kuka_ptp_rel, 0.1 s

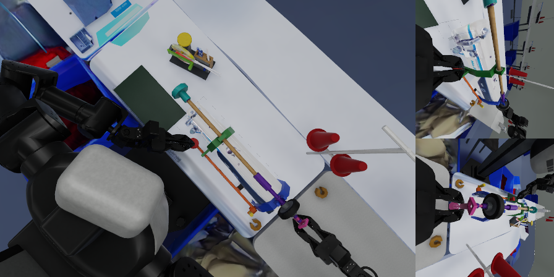R joints -34 -82 60 -62 -45 -37 83, 330 -467 177, 2 70 -71, 100 -2 1, 16. L joints 7 61 -50 -148 50 20 30, 250 -4 164, 56 -66 -50, -66 -72 22, 0. Camera 263 -78 1104, 5 5 -100, 71 -70 0

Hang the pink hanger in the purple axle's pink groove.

R: PTP_REL {A1 0.07, A2 -0.24, A3 0.07, A4 -0.68, A5 0.09, A6 0.29, A7 -0.48}
R: GRIP(0.0)
L: PTP_REL {A1 -0.06, A2 -0.06, A3 -0.01, A4 0.06, A5 -0.01, A6 0.08, A7 -0.03}
